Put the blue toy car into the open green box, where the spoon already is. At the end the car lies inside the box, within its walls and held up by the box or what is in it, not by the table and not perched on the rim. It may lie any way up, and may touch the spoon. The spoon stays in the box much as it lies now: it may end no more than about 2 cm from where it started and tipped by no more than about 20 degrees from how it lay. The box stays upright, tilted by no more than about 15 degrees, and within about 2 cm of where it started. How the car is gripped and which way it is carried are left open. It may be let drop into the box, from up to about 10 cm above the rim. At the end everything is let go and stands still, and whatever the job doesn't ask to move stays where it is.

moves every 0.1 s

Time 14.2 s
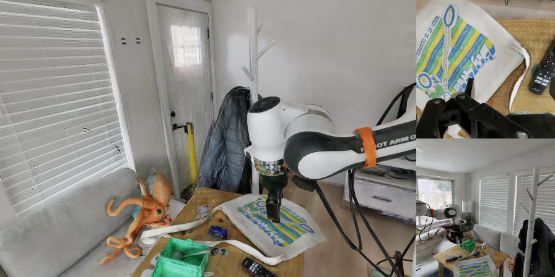C521 R545617380518597517463523410088e645539328

R495502503499500501473
R490505506499500501473
R474512515497501503476
R460519523496501505487
R446527532494502506500
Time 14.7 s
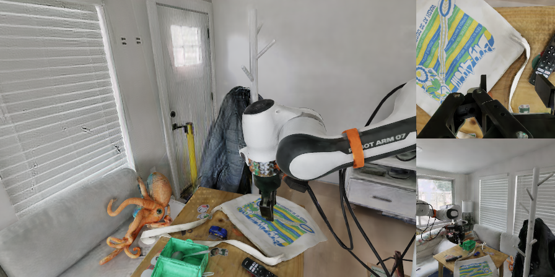C521 R539620383515597516462521410061e640538331

R436533538493503506500
R430537540491503507500
R427539541490503507500
R428540540490503508500
R429540539491502508500
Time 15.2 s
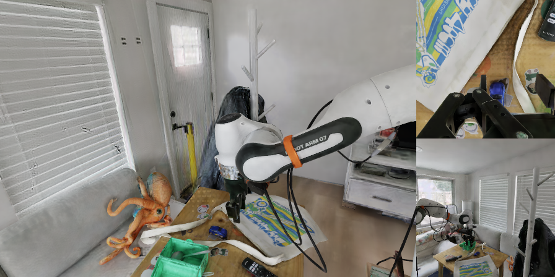C521 R516634398507599508457510410061e619539344

R438537533492502507500
R447533528493501506500
R462525519494501505500
R473517512495500504500
R484508507497500503500
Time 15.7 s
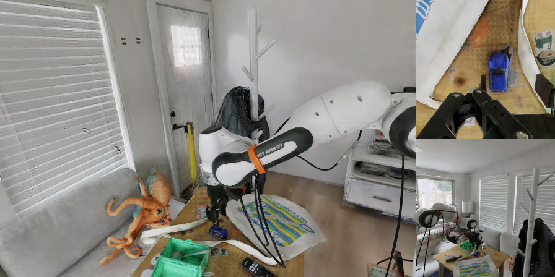C521 R502646406503600501455503411061e604544355

R490501504498500503500
R494498502498500503500
R496497501498499503500
R497498501
R498499501
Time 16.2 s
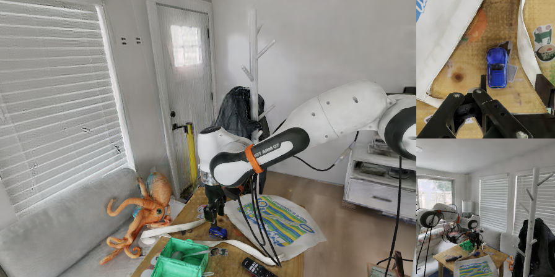C521 R500646406501600500455501411061e603545356

R499499501
hold
hold
hold
hold
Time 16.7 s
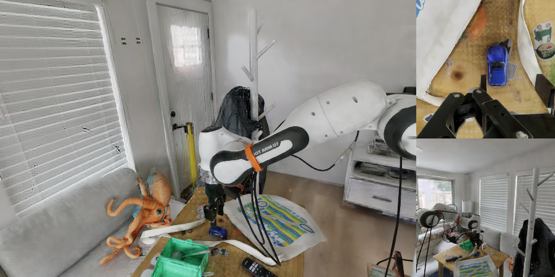C521 R500646407500600499455499410061e603545356

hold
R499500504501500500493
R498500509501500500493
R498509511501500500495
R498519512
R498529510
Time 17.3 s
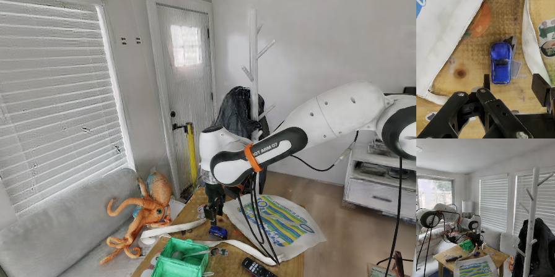C521 R499648409499600500455499411054e602545357

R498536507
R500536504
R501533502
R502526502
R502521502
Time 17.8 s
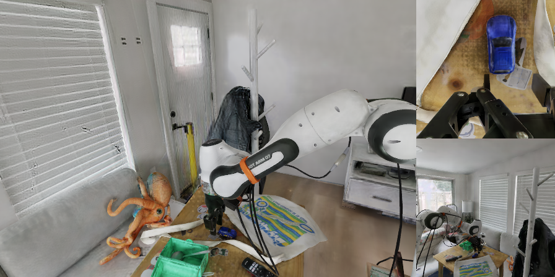C521 R498659410499600499455498411054e598548360

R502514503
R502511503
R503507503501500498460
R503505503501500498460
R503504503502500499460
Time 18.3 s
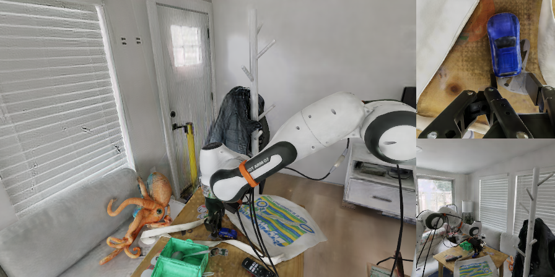C521 R498662410499600499455498411035e597549361

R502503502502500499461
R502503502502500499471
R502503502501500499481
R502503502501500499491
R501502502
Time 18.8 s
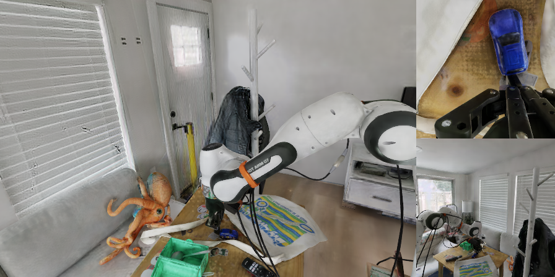C521 R499662410500600499455499410000e597549361

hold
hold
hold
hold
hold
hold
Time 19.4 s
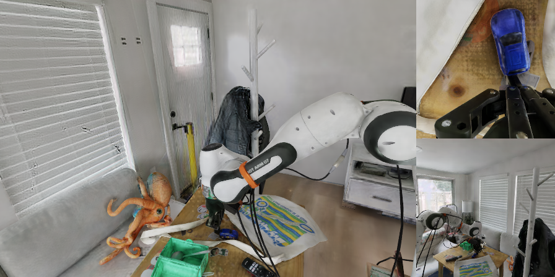C521 R499663410500600500455500411000e597549361

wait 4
R499496500
R499493500
R502483499500497500540
R504473499500494500540
R516468495500488499540
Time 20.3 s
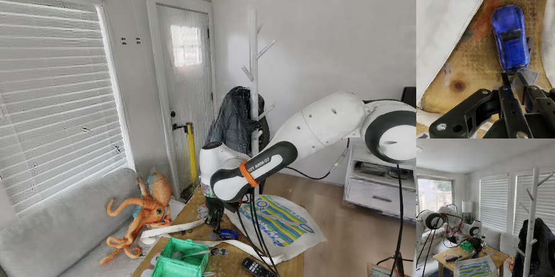C521 R498660411499600500457500410019e598548360

R528466490500482499534
R534475487499481498524
R539485486499482498515
R534494486498486498505
R527499488498489499500
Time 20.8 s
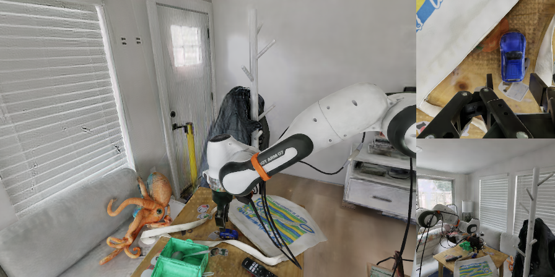C521 R506654409500600501473501404048e605544356

R518499490498493499500
R511498493498495500500
R507496495498496501500
R505496496499497501500
R505495496499497501500
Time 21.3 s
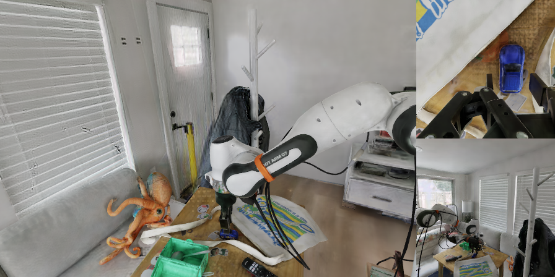C521 R509655407501600501477501403048e606543355

R504495496499497501500
R504495496
R502497497
R501498497
R500500498
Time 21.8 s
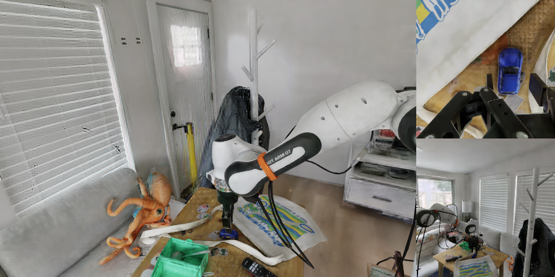C521 R510653407501600501479501402048e608543354

R499501498
hold
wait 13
R499507500
R499514500500501500500
R499522500
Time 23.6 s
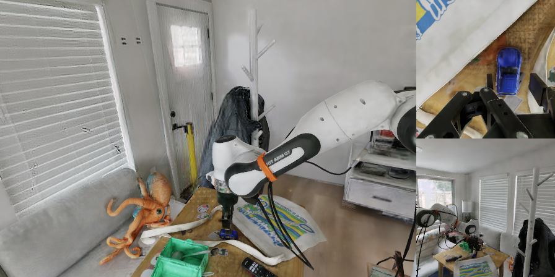C521 R510655406500600500479500402048e607543354

R500528499
R501525499
R502519499
R502510500500502500460
R502504500501502500460
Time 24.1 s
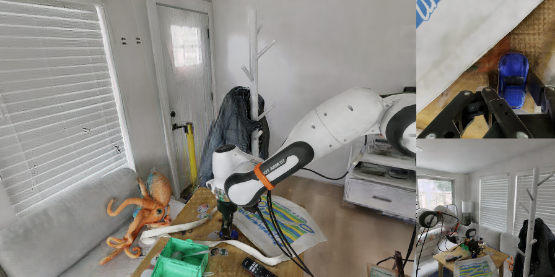C521 R509663406500600499479499402039e604544357

R503500500501502500460
R503501499500502499467
R504501498500502499469
R504501498500502499469
R504501498500501499469
